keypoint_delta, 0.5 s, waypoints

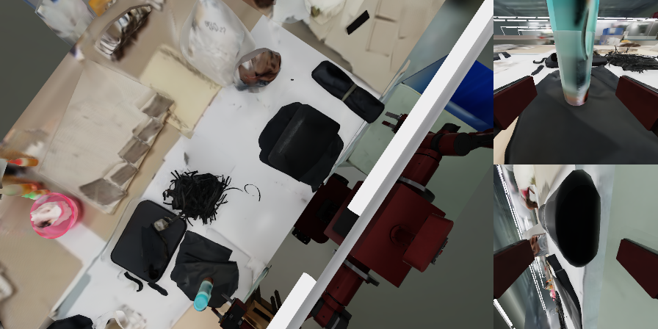R 879 1225 341, -66 50 56, 38 87 -32, 91. L -159 1166 -741, -81 18 56, 57 -1 82, 92. Camera 1290, 0 100 4, 100 0 0

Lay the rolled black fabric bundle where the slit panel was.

R449531557495495497500503495 L501501498503499504497500496
